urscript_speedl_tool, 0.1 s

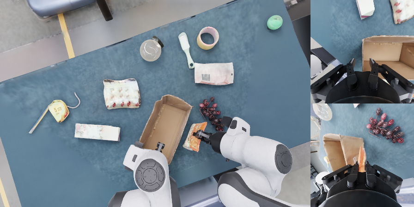R 169 820 -66, -46 88 10, 79 46 -41, 14. L 3 814 -151, 4 100 -7, 39 5 92, 49. Camera 952, 0 100 7, 100 0 0

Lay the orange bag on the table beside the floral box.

speedl(in_tool([-0.008, -0.007, -0.047, -0.01, -0.16, 0.31]), a=5) # right
rq_move(213) # right
speedl(in_tool([-0.026, 0.011, -0.120, -0.12, -0.18, -0.22]), a=5) # left
rq_move(106) # left
